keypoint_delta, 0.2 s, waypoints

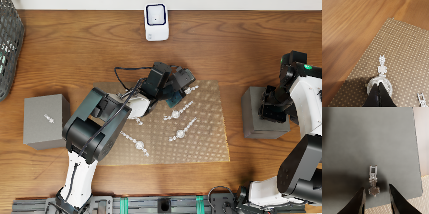R 347 787 282, -1 100 -2, -28 -2 -96, 22. L 112 870 406, 71 59 39, 50 -2 -87, 1. Camera 903, 3 93 36, 100 -3 0

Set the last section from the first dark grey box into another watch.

R500504500503500505498500497 L507498502496501507501501499
